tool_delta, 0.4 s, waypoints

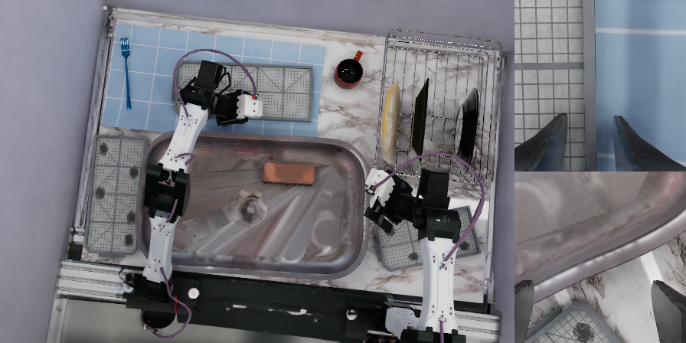R 282 1312 110, -62 72 31, 48 3 88, 69. L -42 1474 363, 72 70 -3, -5 0 -100, 28. Camera 1505, 0 99 14, 100 0 0

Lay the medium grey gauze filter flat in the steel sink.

R500500500500500500501 L565519391529494496501
